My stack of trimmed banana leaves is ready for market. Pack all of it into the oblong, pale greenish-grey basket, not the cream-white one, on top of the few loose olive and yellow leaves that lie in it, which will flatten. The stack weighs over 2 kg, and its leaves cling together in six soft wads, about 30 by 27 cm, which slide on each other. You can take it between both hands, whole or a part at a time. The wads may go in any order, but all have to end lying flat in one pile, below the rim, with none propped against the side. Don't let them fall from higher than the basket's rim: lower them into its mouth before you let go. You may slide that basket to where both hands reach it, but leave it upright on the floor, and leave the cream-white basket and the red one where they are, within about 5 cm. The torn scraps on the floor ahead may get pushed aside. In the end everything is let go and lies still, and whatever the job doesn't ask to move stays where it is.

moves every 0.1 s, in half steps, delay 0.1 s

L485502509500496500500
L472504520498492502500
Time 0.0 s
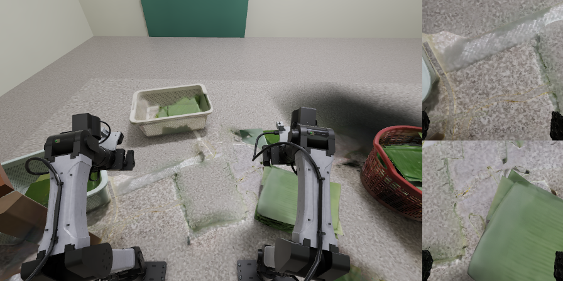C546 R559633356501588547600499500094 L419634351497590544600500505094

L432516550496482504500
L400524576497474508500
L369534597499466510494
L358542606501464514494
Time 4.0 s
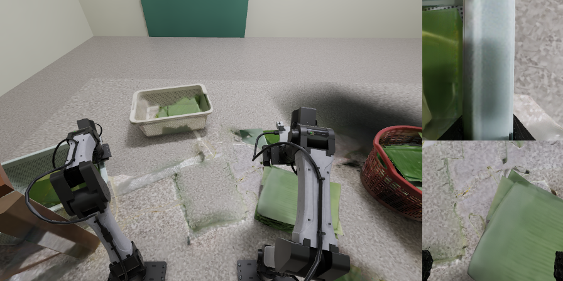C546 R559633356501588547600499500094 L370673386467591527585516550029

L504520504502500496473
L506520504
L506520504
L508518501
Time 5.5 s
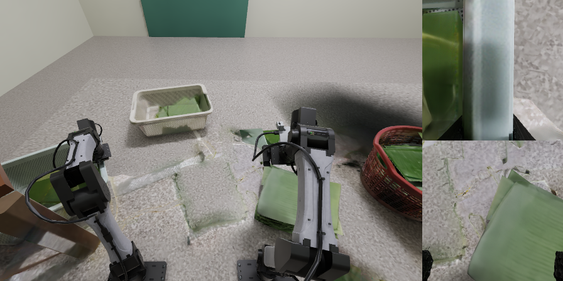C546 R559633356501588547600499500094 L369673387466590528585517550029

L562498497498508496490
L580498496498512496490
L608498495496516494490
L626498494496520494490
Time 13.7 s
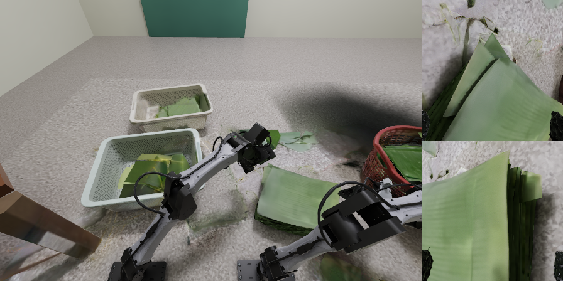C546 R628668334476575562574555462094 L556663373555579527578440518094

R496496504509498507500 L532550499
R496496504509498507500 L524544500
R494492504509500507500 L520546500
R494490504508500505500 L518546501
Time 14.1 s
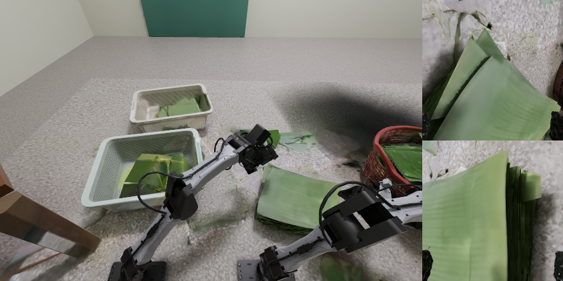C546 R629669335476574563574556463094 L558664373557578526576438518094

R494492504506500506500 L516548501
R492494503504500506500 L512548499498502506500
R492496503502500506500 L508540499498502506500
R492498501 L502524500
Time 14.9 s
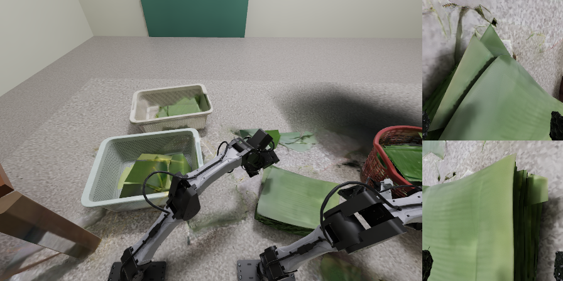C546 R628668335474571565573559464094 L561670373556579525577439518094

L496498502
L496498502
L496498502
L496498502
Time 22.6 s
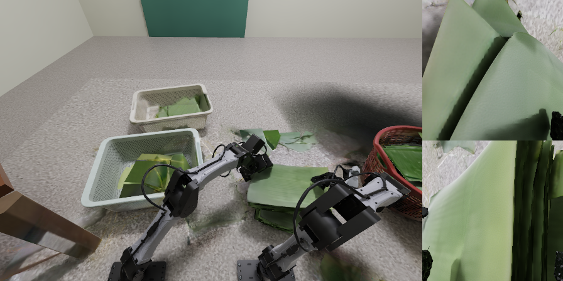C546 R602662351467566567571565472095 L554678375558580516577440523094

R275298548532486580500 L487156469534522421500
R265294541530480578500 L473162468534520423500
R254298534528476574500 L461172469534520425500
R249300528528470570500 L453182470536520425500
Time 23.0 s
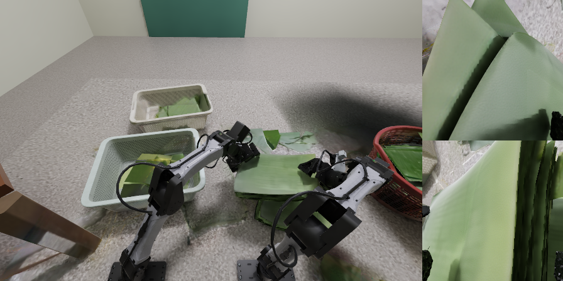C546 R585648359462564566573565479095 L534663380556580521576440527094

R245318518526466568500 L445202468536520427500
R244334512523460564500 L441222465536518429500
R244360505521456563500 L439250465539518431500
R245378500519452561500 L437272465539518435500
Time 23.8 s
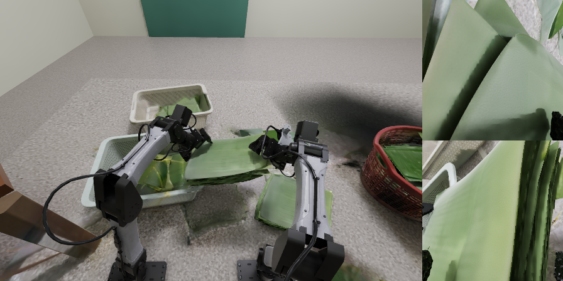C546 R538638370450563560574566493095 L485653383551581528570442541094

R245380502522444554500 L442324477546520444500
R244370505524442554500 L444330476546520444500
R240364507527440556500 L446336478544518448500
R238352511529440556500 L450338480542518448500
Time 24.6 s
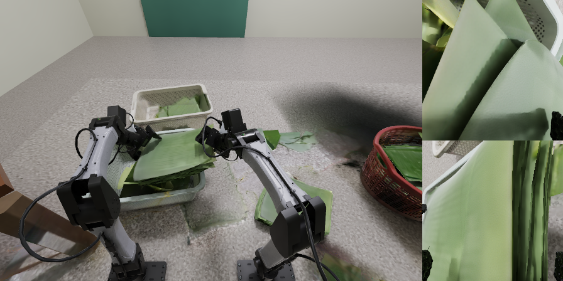C546 R485637384440562550573569502095 L429648388545578544560437549094

R245328474537438565500 L482390497530516453500
R250330466535436565500 L491396493529516456500
R266328457533438566500 L507392493531514457500
R275324450533438566500 L520386494533512459500
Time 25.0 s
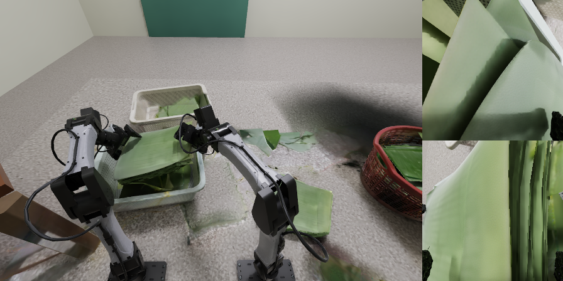C546 R467640388437562547572569505095 L411651390544577546557437552094

R291324441531438564500 L535384491533512461500
R300326432529438564500 L544382494531514461500
R311328425527440562500 L558382493529516462500
R321330416525440562500 L566384495527518460500
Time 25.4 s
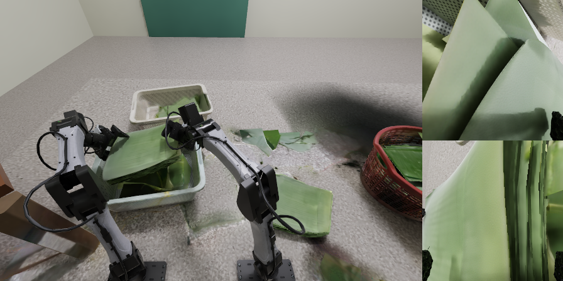C546 R455641392436562545572569507095 L399651391541576551556435552094

R334330411525440562500 L580386492527518460500
R342328408525440562500 L589384489527518460500
R352330408525442562500 L597384488525518460500
R356328407527442562500 L602382490527518460500
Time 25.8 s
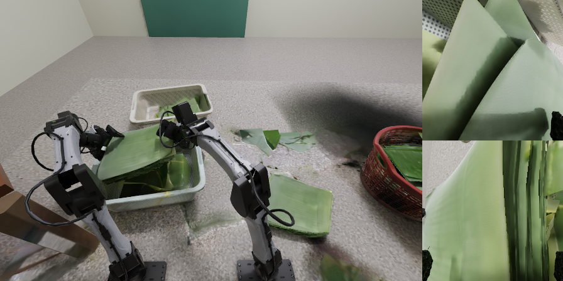C546 R452641393435562544572569507095 L396652391541576551555435553094

R358328407527442564500 L604382490527518460500
R358328407527442564500 L604384490527518460500
R358330407527442564500 L604384490527518460500
R358328407527442564500 L604384490525518460500
R358328407527442564500 L604384490525518460500
R358328407527442564500 L604384490525518460500
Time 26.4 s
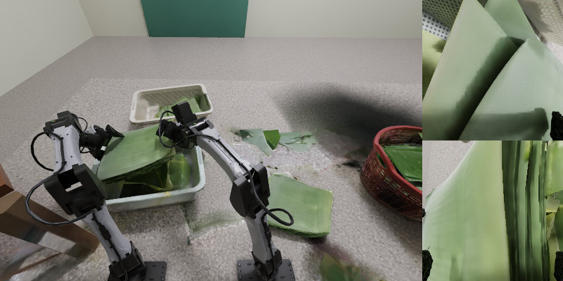C546 R452641393435562544572569507095 L396652391541576551556435552094

R358328407527442564500 L604384490527518460500
R358328407527442564500 L604384490527518460500
R358332407529440564500 L607386489527518460500
R358336407531438564500 L612390491527518460500
R358348405535434563500 L618402491527520462500
R356358403537430563500 L624412490529520462500
R354370403541426563500 L626422492529520466500
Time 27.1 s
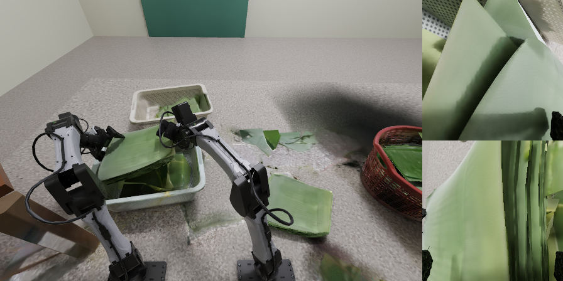C546 R452645393437564543573568506095 L397657391543576549554435554094

R350364402543422567500 L626416494534520469500
R346364408548422568500 L623408502540520477500
R342364412548420570500 L623408506543522481500
R341370414546420571500 L623416510545524482500
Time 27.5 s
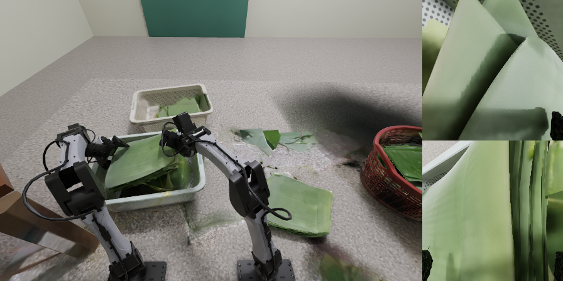C546 R453659392439568540577564508095 L398669390543577547555437555094

R335376419546420571500 L625426512545526482500
R331376421546418573500 L622434514547526484500
R326378426546418575500 L618438517547528486500
R322374428546418577500 L612436519549528488500
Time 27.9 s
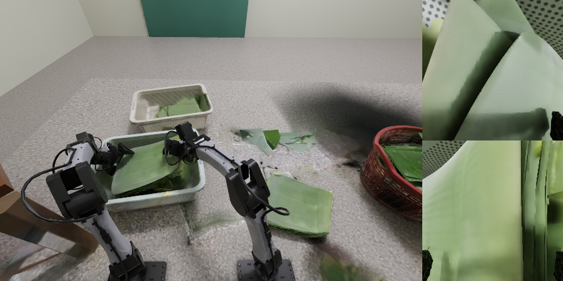C546 R454671392441571539579560512095 L400679389540577550559437550094

R318370426544416577500 L608436519549528488500
R315360425542416579500 L606434518547528484500
R317358422540418577500 L608438515541528481500
R321348418538418577500 L609432513536526477500
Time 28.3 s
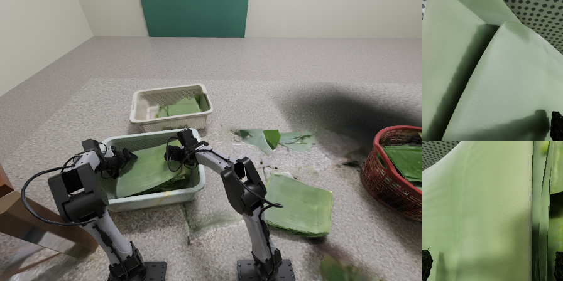C546 R453680394440570539580558518095 L401686390535574557567437541094

R323340416536420577500 L609428509532526475500
R325328414532422578500 L611418507526524472500
R325322414532422580500 L611412505522524468500
R324318412532424578500 L611410505519524466500
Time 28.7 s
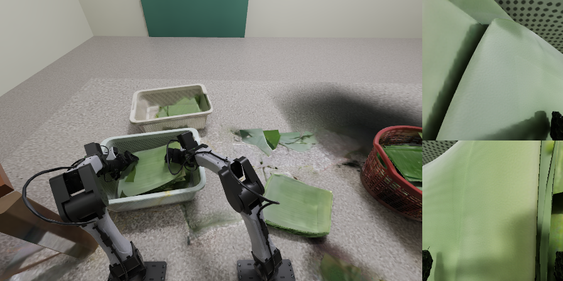C546 R453682395440570539580557520095 L401688390533573559569438537094

R324318412530424578500 L611408503519524466500
R326316412530424578500 L611408505519524466500
R326316412530424578500 L611408505519524466500
R326316412530424578500 L611408505519524466500
R326318412530424578500 L611408503519524466500
R337342419526428572500 L603412504520522468500
R348366426521434567500 L593414507520518472500
R368398436513444557500 L579422506516514477500
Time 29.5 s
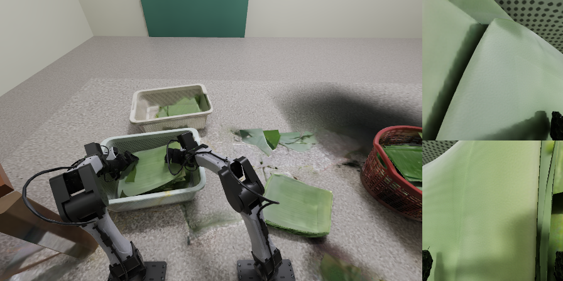C546 R453683395440570539579557520095 L400688390533573559570438537094

R389428445506452548500 L563428505515510481500
R414452449499464534500 L552456498502504480500
R438474455494476523500 L539484491492500477500
R457490461491482515500 L520484494495496484500
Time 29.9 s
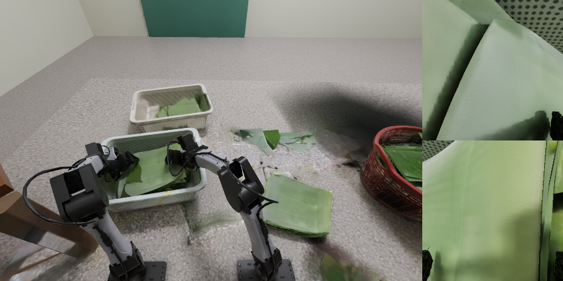C546 R453685394440571538580557520095 L401689390532575558571440538094

R478508470487490507500 L500484498497490492500
R486500475490490501500 L488478501496488498500
R493494483494492494500 L476472504494486506500
R501484484497492482500 L468462505487486517500
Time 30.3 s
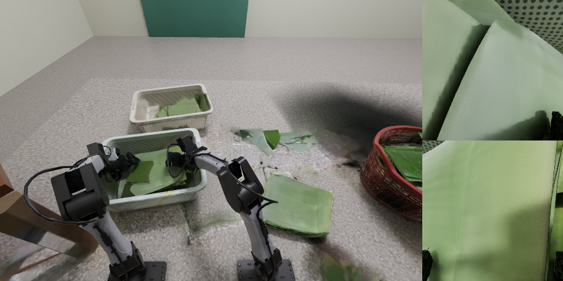C546 R454688392443574536582555518095 L401691390532577555573443538094

R507472487502492470500 L460450505484486529500
R509444491505490467500 L458420507488486531500
R508414503510490475500 L459386509496488530500
R507388511511494489500 L473364510506492526500
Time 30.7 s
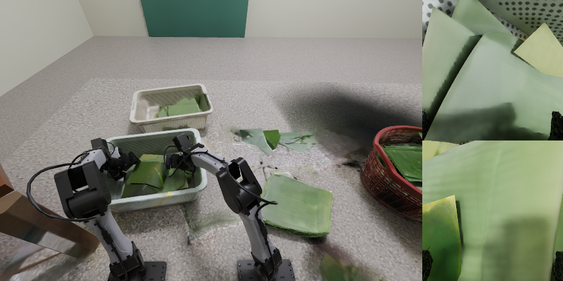C546 R455681389453581534588542520095 L401687389525587543577455546094

R516390505507496493500 L492356503508494521500
R533392491504500496500 L516348495509494517500
R547380486 L531332491513496515500
R565362483506504504500 L549318490519496515500
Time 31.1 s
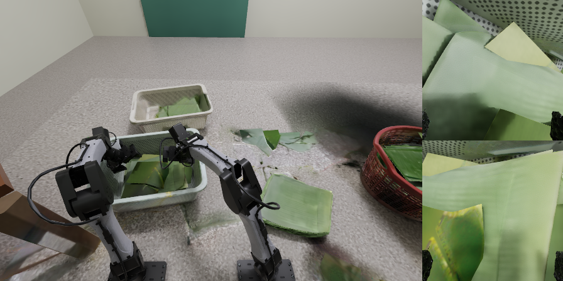C546 R457673388456583534590539520095 L407677389526589537578458546094

R577348482509508507500 L559314487521498514500
R601366478511512511500 L577338482521498514500
R614394475509514511500 L589364479519498513500
R631436463505514512500 L604398476517498511500
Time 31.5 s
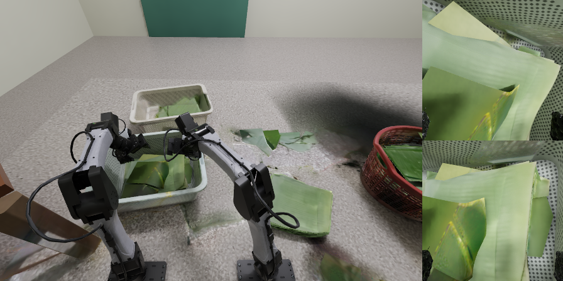C546 R469655385455580540589542517095 L425662388528589536581458540094

R635462459505516514500 L611414479521498510500
R645474456507516517500 L615422483523498508500
R643462458514514523500 L617430485525496506500
R645450462518514527500 L616430493526496504500
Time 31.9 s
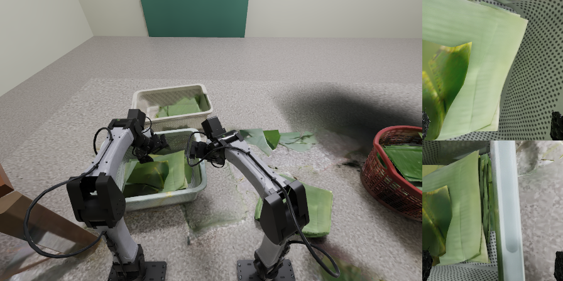C546 R499655374460580545590544501095 L454659381531591527586461533094

R643448462520512526500 L614432499528494504500
R641454459520510524500 L615428509532494501500
R639462455518508523500 L618426515532494497500
R638466449516506523500 L620424522538490497500
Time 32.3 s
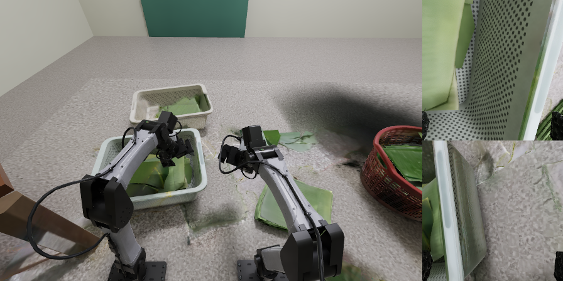C546 R528651368461573557584553490095 L479659374532592522589463526094

R638470441514504521500 L627426532544488494500
R633476433512500521500 L631434536548484494500
R627478430512498521500 L634432541550484494500
R622478426518500521500 L636426547556480492500
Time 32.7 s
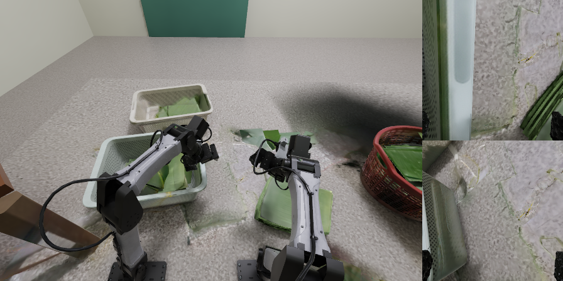C546 R557650360466569564578559478095 L504660369530592526592465518094

R621474430526504520500 L637418551559478487500
R621468438534508519500 L636416549557478485500
R626460446537510515500 L639412551555480482500
R629452452539512513500 L633410552551480480500
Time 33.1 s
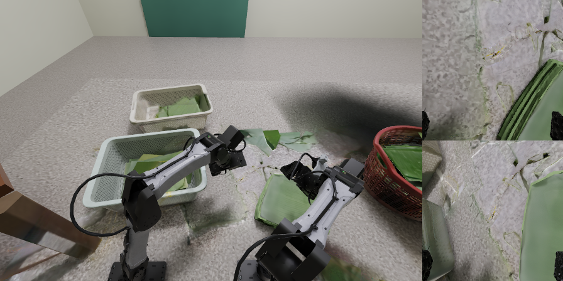C546 R580652349471563572570565471095 L526661366529589536593465511094

R633448455539512511500 L622412548544482478500
R627450458537514511500 L604424546538484479500
R621452458535514509500 L586438541531484481500
R607464463531514510500 L565466537525486484500
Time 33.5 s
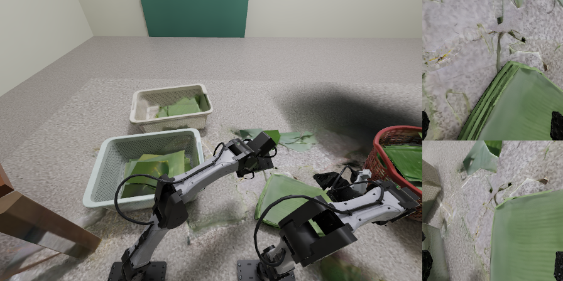C546 R606651340479554581564571469095 L549661366533583545592460506094

R600474468529514510500 L555486536523488484500
R584500475525512512500 L541508535519488486500
R576518478523510510500 L542514543519488482500
R565538483521508510500 L536524549508494479500
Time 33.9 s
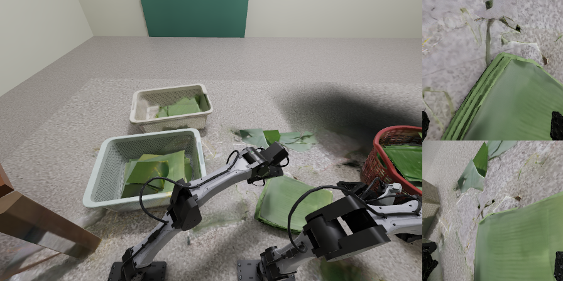C546 R622658334482549585557576468095 L557674364531585542593463505094

R559550485519506507500 L530530552496500476500
R550558492512498505500 L526522552488506473500
R540566495506490504500 L522514552484508471500
R530564498502484504500 L513498559486508473500
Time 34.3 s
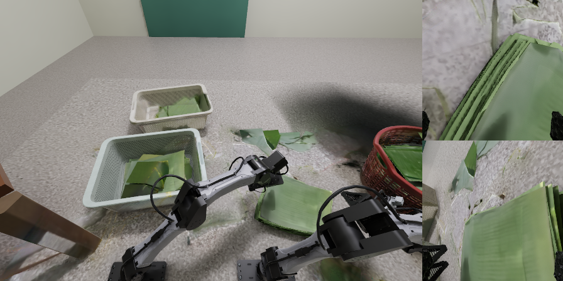C546 R628671333477548585554579470095 L559689363533590528593464506094

R518560499498482504500 L513482557490508475500
R508540497498484504500 L518454553500504474500
R500524498498486506500 L516432545508502477500
R496504500500492506500 L511424543514500479500
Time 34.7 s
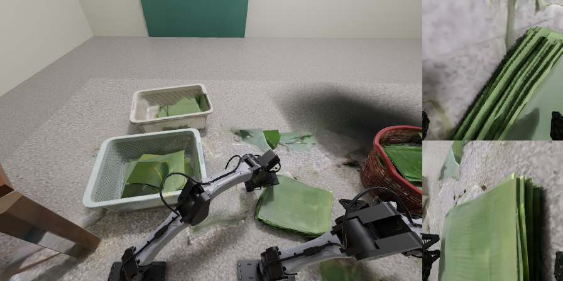C546 R630681332472552581557577471095 L560694364537591518592462507094

R494492502503496508500 L510424547517498481500
R494486502505498510500 L508430550517496483500
R496484502507500509500 L506430550517496483500
R496482502507500509500 L504438546517494485500
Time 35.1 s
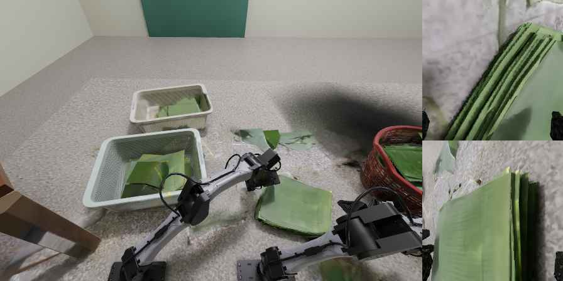C546 R630682332470553579558576471095 L561691366540590520591458506094

R496484502507500509500 L501456536513496489500
R496484502507502509500 L504460526511496489500
R494488502505502510500 L507464511509498491500
R496488502505504508500 L506468504506500494500
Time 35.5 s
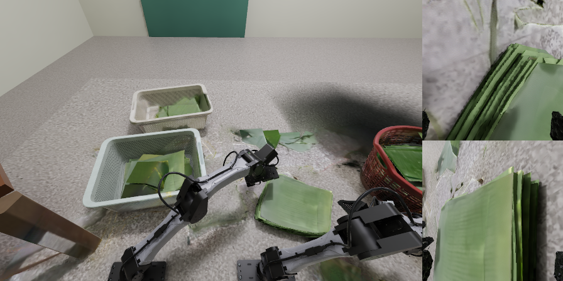C546 R629681332468552579556578472095 L561689369543588522589455506094

R500490502504504506500 L502470502506500496500
R502492502 L502476500
R502496502 L500482500
L500494500
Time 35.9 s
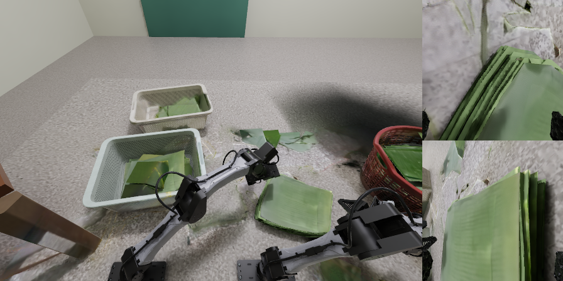C546 R629679332468550580555579473095 L561684370545586525588452504094

L498508500
L496514498
L496514498
L498514498
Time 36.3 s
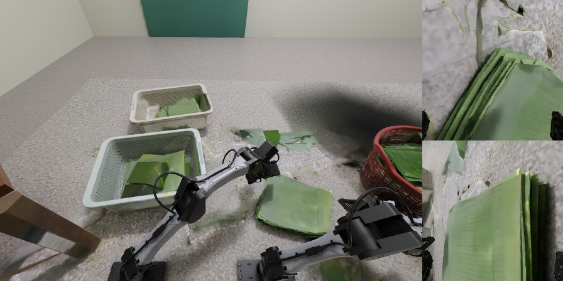C546 R629679332468550581555579473095 L561685370545586525588453505094

L498508500
L500506500
L500506500
L500506500
L500506500
L500506500
L500506500
L500506500
R500514496 L502518500
R500526494 L504530500502500502500
R499544490496498500500 L504552500504500502500
R497562488 L504568500
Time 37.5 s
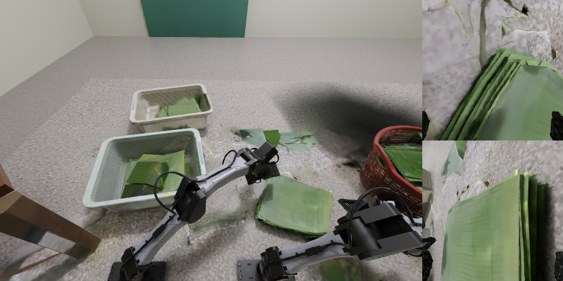C546 R629681332468550581554579473095 L561689370543587525589455505094

R495566488 L510556499506502498500
R493566491 L522524504509502489500
R486554497494496498500 L534510499509502487500
R478546502494492496500 L533518489503502492500
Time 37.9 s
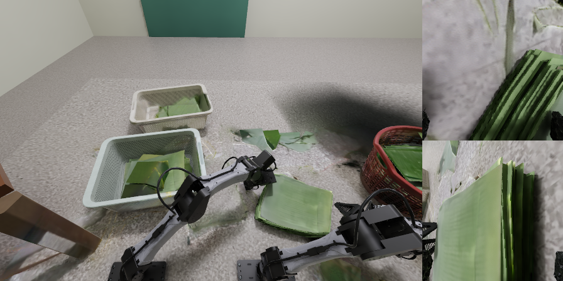C546 R628689332467549581553580472095 L561698370543587526589455504094

R469538509492490499500 L538520479
R461532511490488501500 L544524472496504498500
R463524513490488501500 L542526477
R469516509490490499500 L530532478492500503500
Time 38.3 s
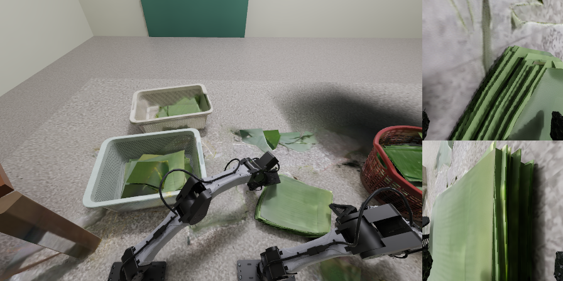C546 R625693334463550579552581473095 L567696369547584527587451500094

R480510502492494497500 L508540477491498507500
R486506495492496495500 L499540482491498507500
R490500495494496494500 L495538482491498507500
R492498495494496494500 L497538482491498507500
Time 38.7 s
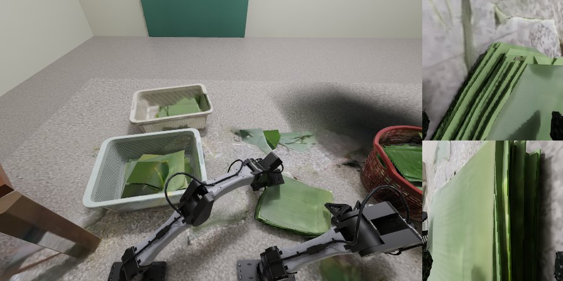C546 R623695335462550578551581472095 L569697368547584527587451500094

R492496495494496494500 L497538484491498507500
R492496495494496494500 L497536484491498507500
R492494497496496494500 L499532486492498505500
R496492498498496494500 L501522488
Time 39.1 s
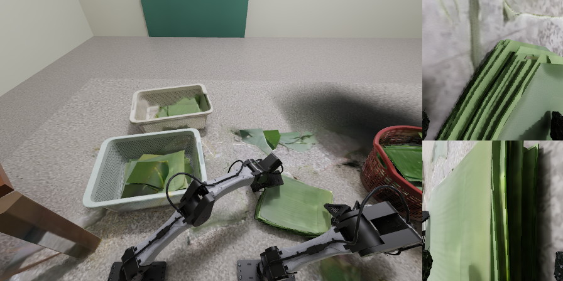C546 R622695334462552576552580471095 L568699368546585525588452503094

R498494500 L499520488
L499518490
L499518490
L499518492
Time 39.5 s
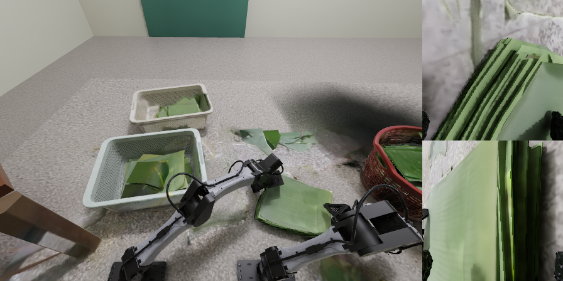C546 R622694334462553576553579471095 L568699368546585525588452504094

L497518492
L497518492
L497516492
L497516492
L495516492
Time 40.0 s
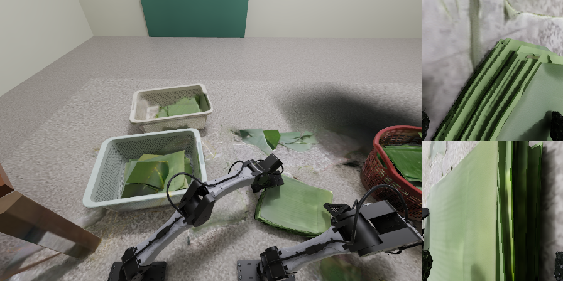C546 R622694334462553576553579471095 L569699368546585526587452504094

L495516492
R487498507 L515490491510496501500
R473498514 L533464487522490496500
R471498516 L539464483522492496500
R479496518 L541468485518494495500
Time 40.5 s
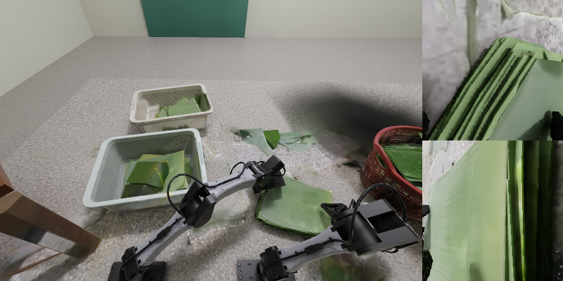C546 R618694335461554575556578472095 L570698367542584533589454503094

R487498511500504506500 L545466480509500487500
R481500510497504516500 L554464470502506480500
R467496511496504526500 L576450452497512468500
R451492514497502536500 L599436436495518460500
